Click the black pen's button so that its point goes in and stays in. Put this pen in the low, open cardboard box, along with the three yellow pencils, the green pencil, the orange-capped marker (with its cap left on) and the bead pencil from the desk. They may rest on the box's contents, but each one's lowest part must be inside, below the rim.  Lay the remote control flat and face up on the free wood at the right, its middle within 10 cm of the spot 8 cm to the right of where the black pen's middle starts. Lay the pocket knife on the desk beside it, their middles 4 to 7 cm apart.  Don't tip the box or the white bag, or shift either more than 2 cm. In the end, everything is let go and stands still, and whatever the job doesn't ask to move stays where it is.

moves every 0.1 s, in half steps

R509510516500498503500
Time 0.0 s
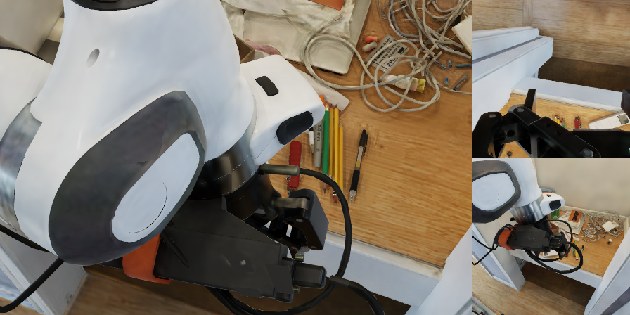C561 R507652306521598494406522525088e415567221

R518520535501496504500
R536540567502492509500
R550554595504490513500
R566568621502486517500
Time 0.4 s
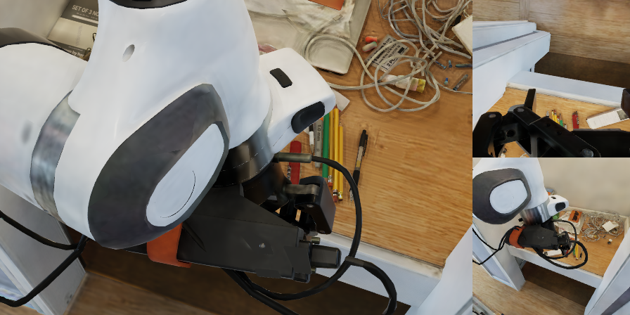C561 R510657314519598496405519523088e421563228

R578578637502484520500
R587584647500484521500
R593588651500484521500
R597590652500482521500
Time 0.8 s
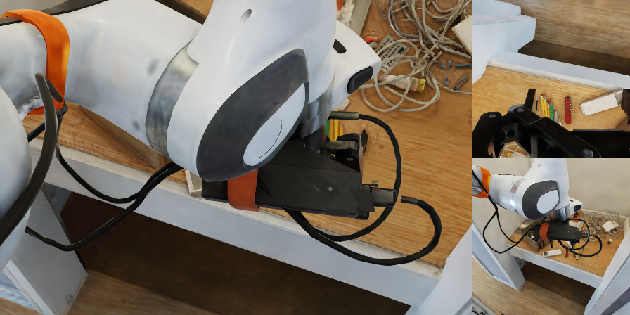C561 R519668333509600499402509516088e438559250

R599592651500480521500
R596590645501484516500
R594588639498488510500
R587588632498492504500
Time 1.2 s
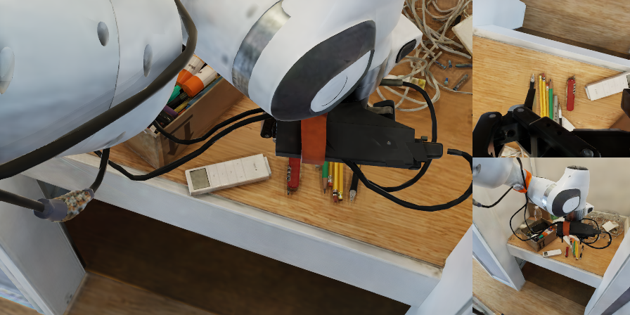C561 R530681351500600500401500510088e452564276

R581588629499494501500
R573586623
R568582617
R557568596
